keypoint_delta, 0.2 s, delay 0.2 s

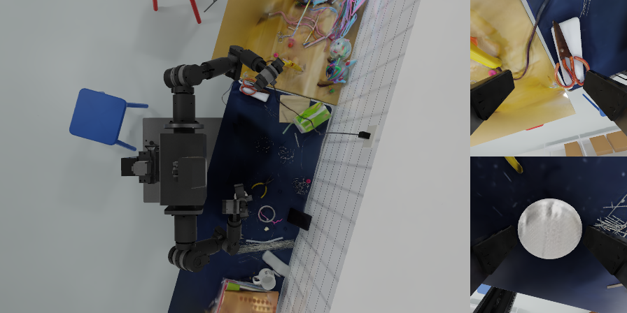R 71 1956 -268, 0 100 0, 18 0 -98, 83. L 182 1862 330, -8 100 2, -67 -4 -74, 86. Camera 1990, 2 100 -3, 100 -2 0

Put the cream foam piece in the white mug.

R502458499503500497502501506
